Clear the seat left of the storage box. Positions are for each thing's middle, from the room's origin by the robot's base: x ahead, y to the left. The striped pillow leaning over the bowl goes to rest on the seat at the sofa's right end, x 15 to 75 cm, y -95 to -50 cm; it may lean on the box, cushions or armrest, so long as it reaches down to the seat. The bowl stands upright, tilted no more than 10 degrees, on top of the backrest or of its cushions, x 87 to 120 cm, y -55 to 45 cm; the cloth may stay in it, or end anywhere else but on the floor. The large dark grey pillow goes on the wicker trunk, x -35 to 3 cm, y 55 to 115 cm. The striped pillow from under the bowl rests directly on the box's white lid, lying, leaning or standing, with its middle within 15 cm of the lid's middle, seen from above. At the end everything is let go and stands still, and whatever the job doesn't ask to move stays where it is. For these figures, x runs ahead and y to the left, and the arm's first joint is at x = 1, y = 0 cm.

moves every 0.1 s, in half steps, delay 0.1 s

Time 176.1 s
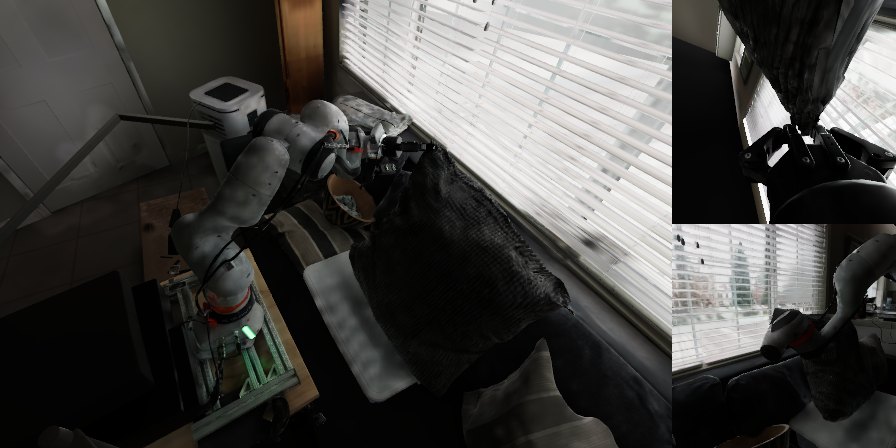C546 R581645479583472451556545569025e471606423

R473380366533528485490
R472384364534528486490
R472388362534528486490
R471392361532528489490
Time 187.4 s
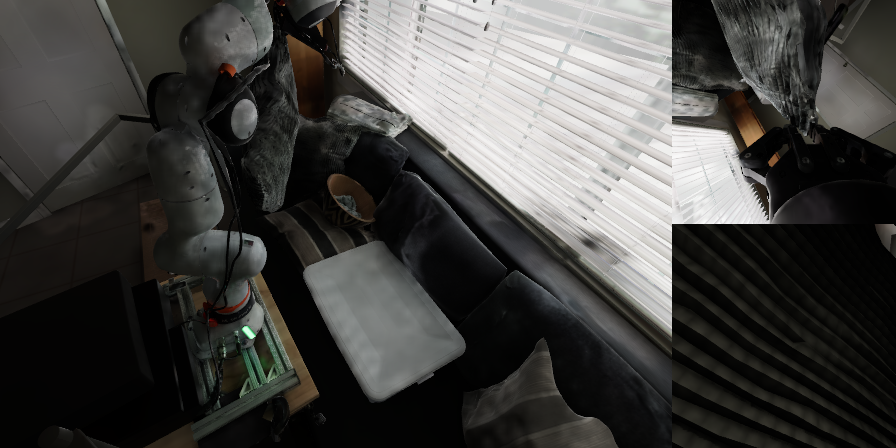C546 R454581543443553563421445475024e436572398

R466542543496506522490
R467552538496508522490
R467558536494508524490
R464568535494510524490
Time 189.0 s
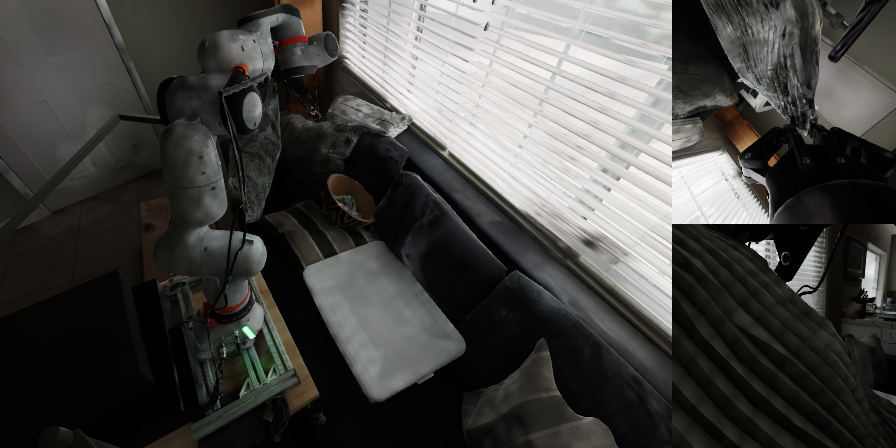C546 R439621562436543563431431477025e434578411

R507574481493510521490
R514564477493508519490
R522552475495508518490
R526544474495508518490
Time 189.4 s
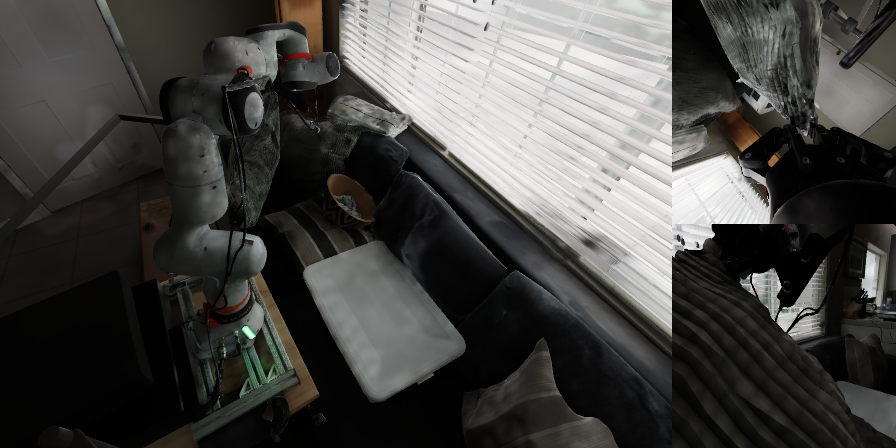C546 R440631562435541564434428479025e434579413

R524536475496508516490
R520532474496506516490
R516528475496504514490
R514526475496502514490
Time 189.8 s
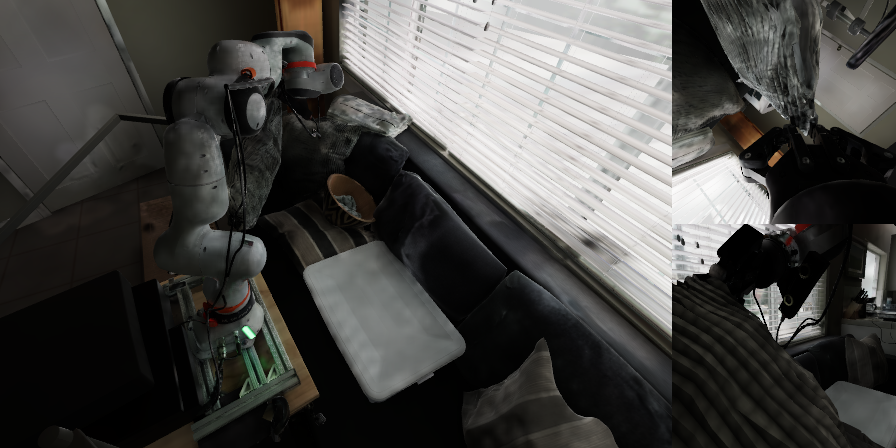C546 R443636561436539566435426480025e435579414

R514524475495502512490
R513524473495502512490
R513526473495502512490
R509522475497500511490
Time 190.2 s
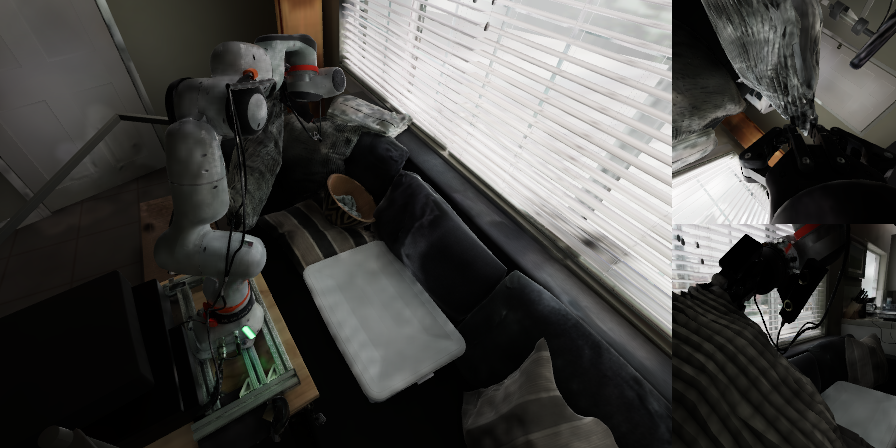C546 R445638561436539566436426481025e436580414

R508518475497500511490
R506514476497500511490
R504512476496502509490
R504510476496502509490
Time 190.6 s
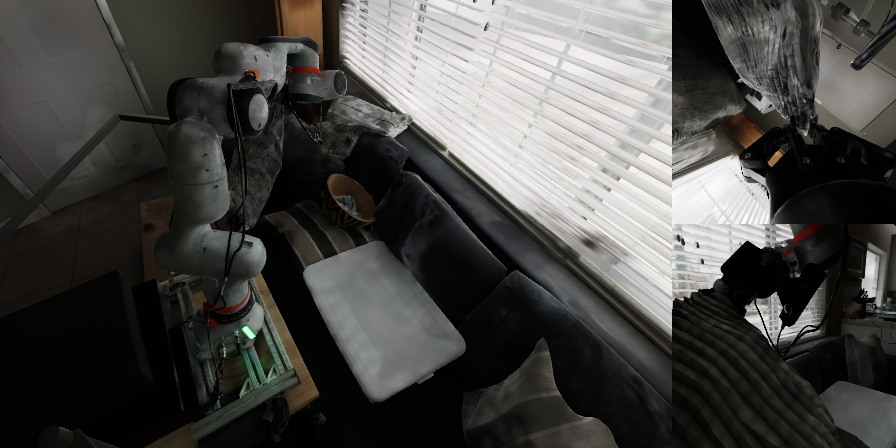C546 R445639561435538566436425481025e436580414

R502510477496502509490
R502508477496502509490
R498502480496500509490
R493494483498500507490
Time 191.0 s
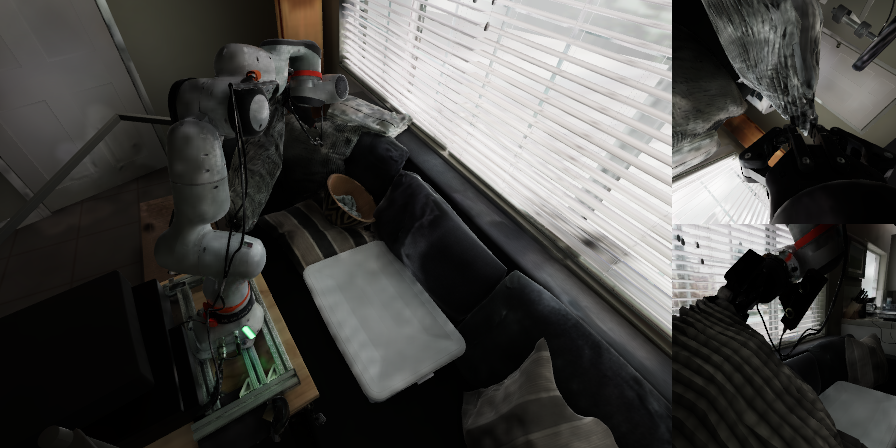C546 R447642559435538566438424482025e437580414

R491486490
R490482494
R493484498
R496490499
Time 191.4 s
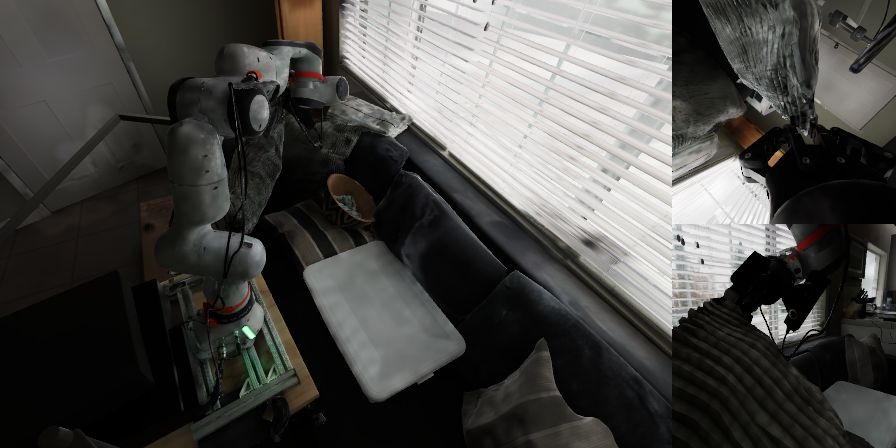C546 R446641557434537566438423481025e437579413

R501496502
R501500502
hold
hold
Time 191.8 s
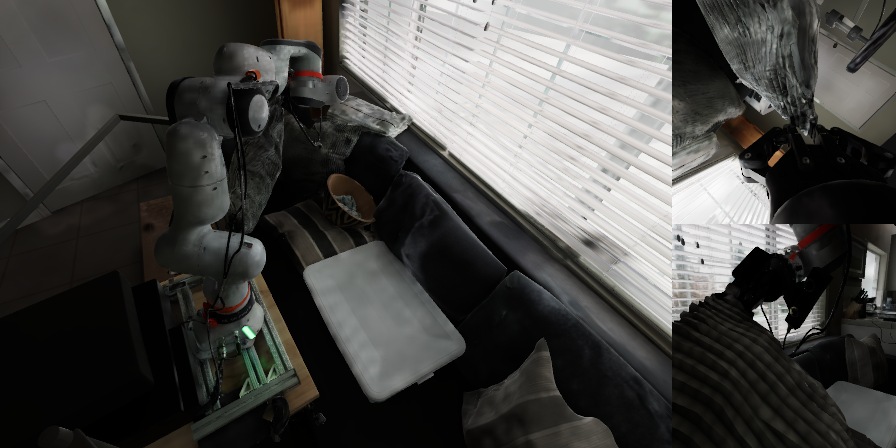C546 R445640557434536566439423482025e437579412

hold
hold
hold
hold
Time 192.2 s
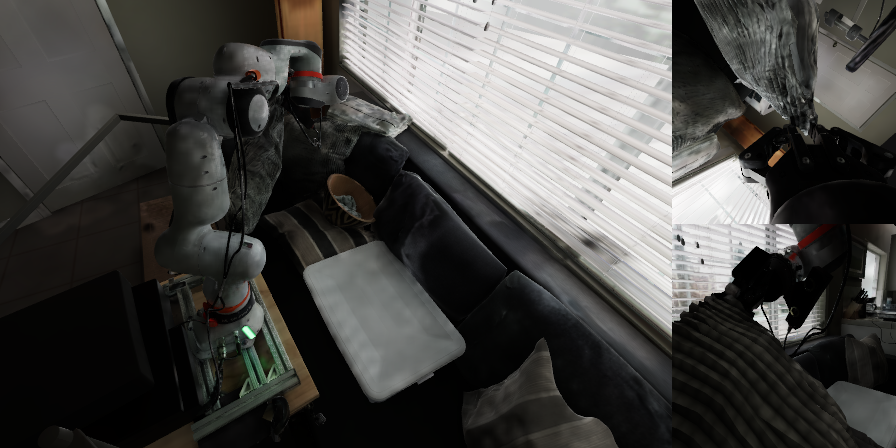C546 R445640557434536566440422482025e437579413

hold
R526518497501500502490
R549534490502500506490
R572548484502500508490
R565546488502498506490
R568552489503498503490
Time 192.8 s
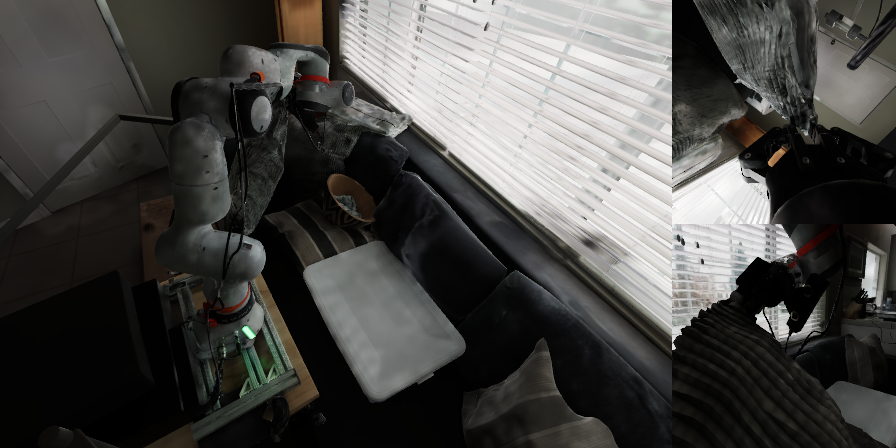C546 R453643555433533567444419484025e440580414

R568558489504498501490
R574564492506498500490
R565558494505496496490
R569566495507496496490
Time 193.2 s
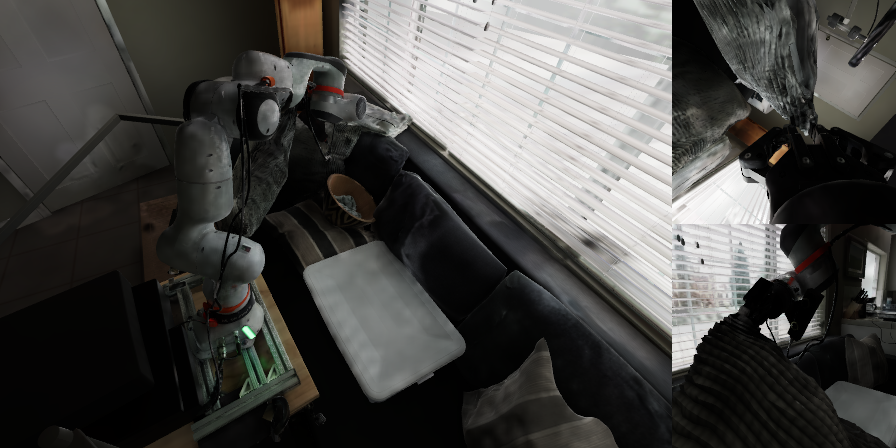C546 R461649552432529568449416484025e444583416

R572574497507496494490
R578584497509496493490
R566576500508496492490
R564586499508496492490
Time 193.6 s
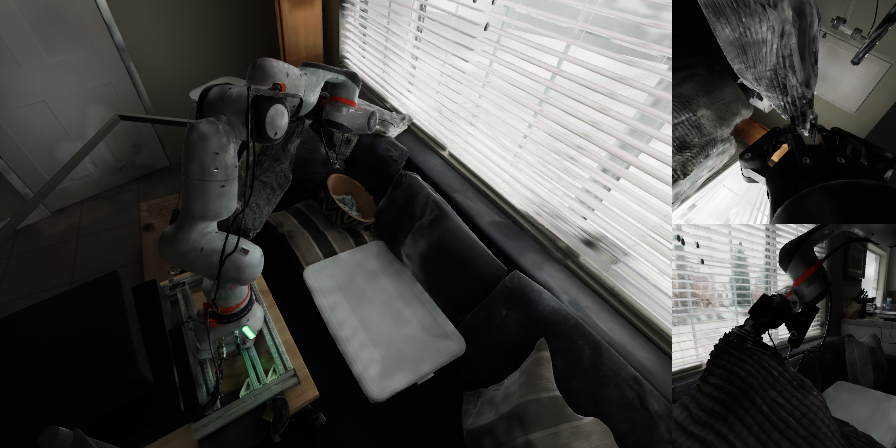C546 R470655549431525568452414483025e448586419

R562596499509496493490
R565606496509494493490
R555596497509494493490
R547604497509494493490
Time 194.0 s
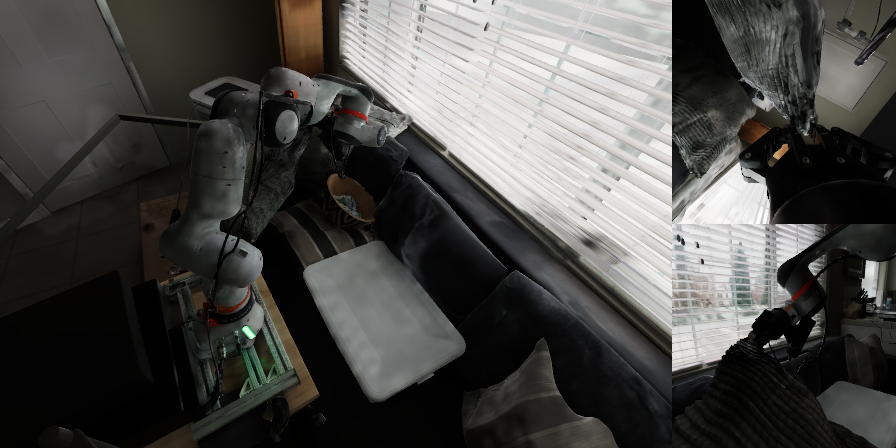C546 R477664547430521568456412482025e454592422

R538610496511492495490
R534622495512490497490
R528608496511492495490
R519614495509492495490
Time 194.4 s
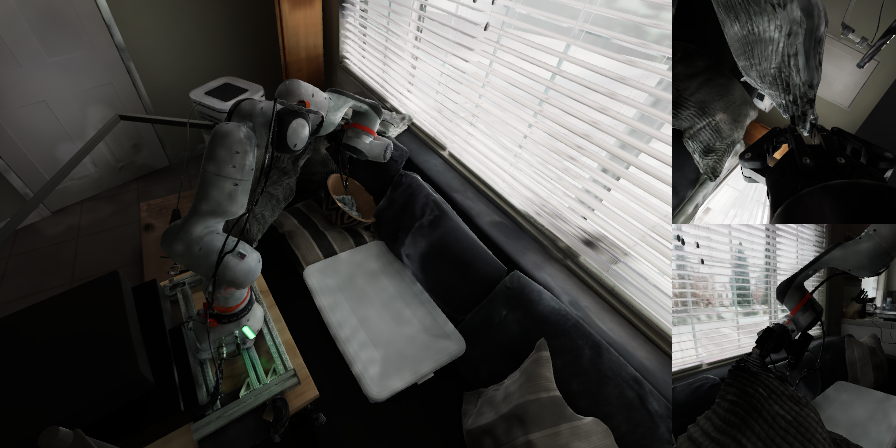C546 R481674545428516568460411479025e459599426

R503620489510490497490
R492630486510488499490
R487616485508488498490
R472622475506486498490
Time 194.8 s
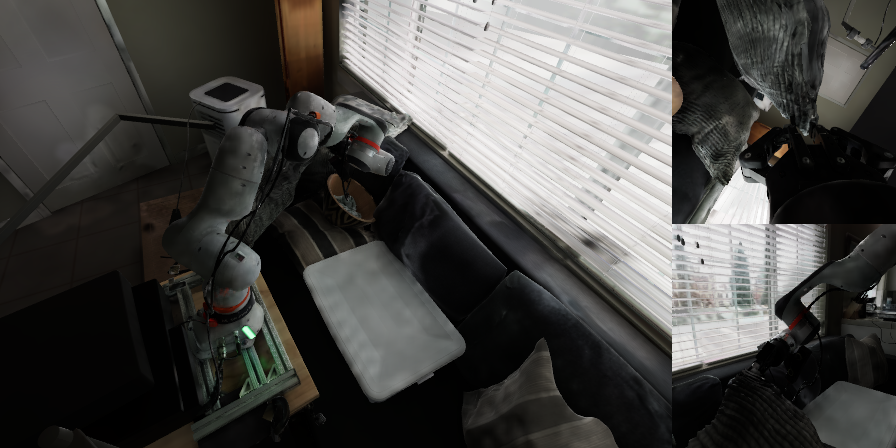C546 R481685545427511567464410476025e464606429

R462618477506486498490
R457614479506486498490
R464600481506488498490
R465592479504490499490
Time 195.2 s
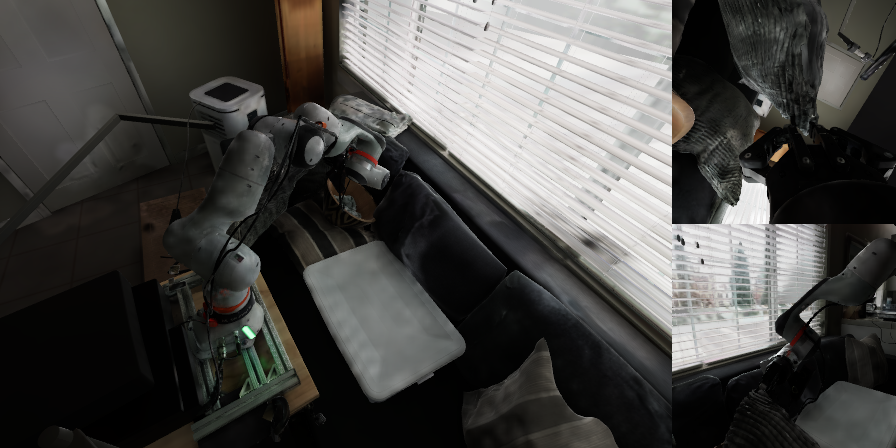C546 R475696542424507565469409473024e466612432

R469582478503492497490
R473574476503492497490
R475570476501492498490
R477566475501494498490
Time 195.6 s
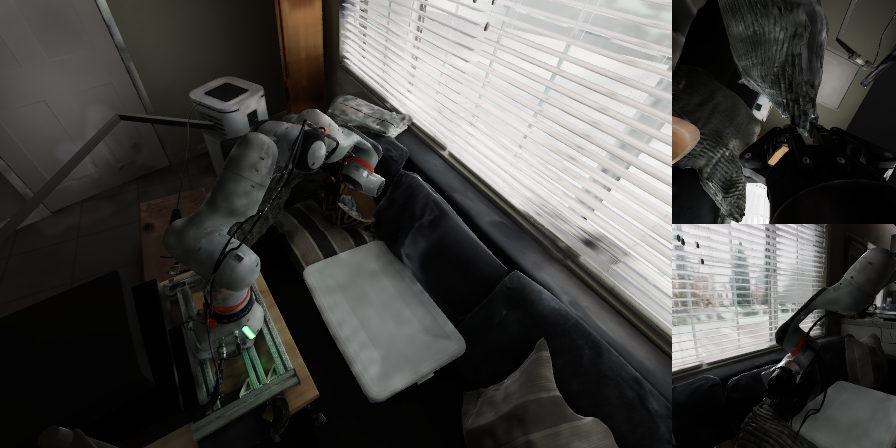C546 R471702541423505563471408472024e467615433

R478562475501494496490
R478558475501494496490
R474558474501494496490
R472558475501492496490
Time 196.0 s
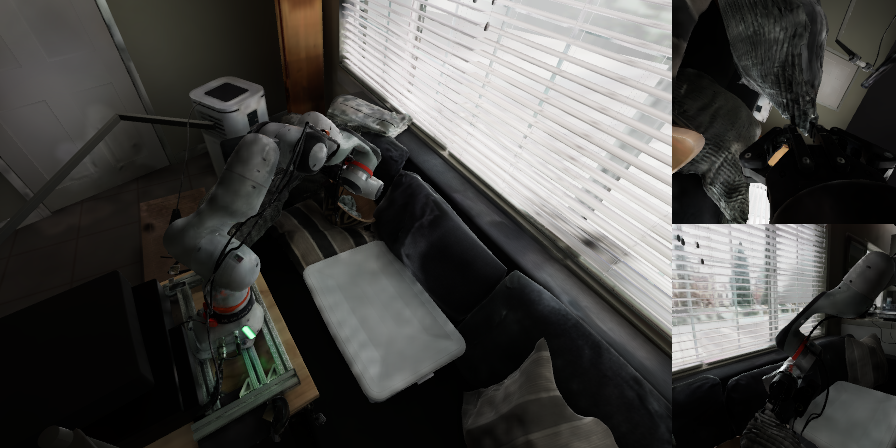C546 R470704541422504563473408472024e467617434

R468560474501492496490
R470558473501492496490
R472554475503492495490
R475550476503494495490
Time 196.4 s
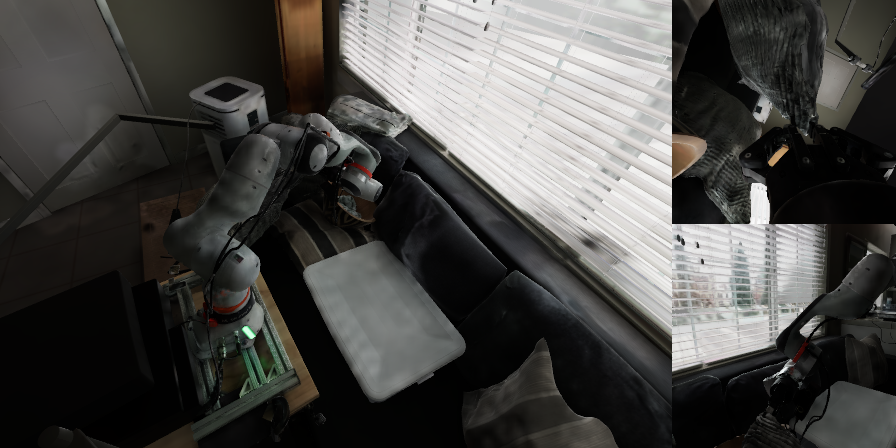C546 R469706540422503563474408472024e467618434

R477548477502494493490
R477546477500494494490
R478546479500494494490
R480542481502494493490
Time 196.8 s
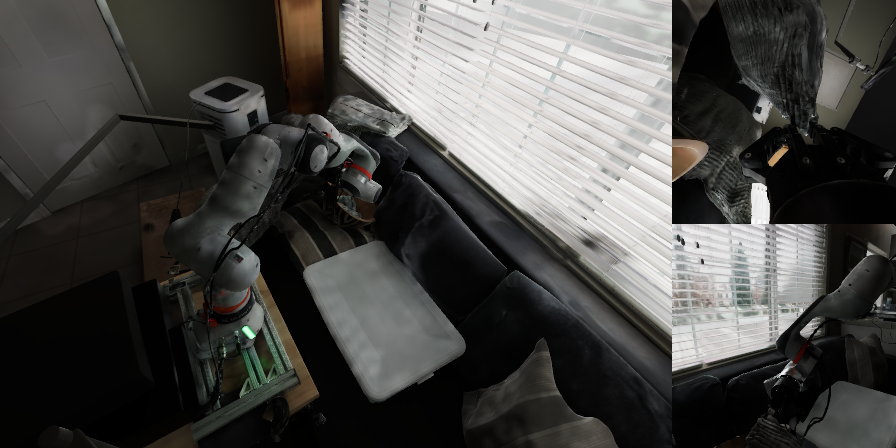C546 R468707539422503563474408472024e468618434

R483536484502494493490
R489524489502494493490
R494512493500496494490
hold
